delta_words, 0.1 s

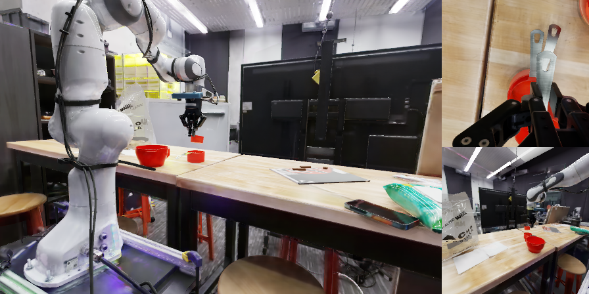R -132 89 1052, -4 99 -11, -93 0 36, 15. Camera 227, 0 14 99, 100 -3 0

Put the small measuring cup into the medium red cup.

R right 1 down 8 near 4 tipaway 0 close 15
